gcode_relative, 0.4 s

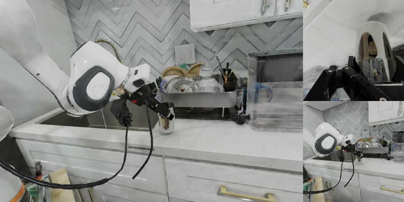R 505 -88 85, 67 -11 -74, 16 99 0, 68. Camera 181 -490 323, 52 78 -33, 80 -59 -12

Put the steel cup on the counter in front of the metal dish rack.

G91 G1 X0.0 Y0.2 Z-12.0 A0.0 B0.0 C0.0 S28.3
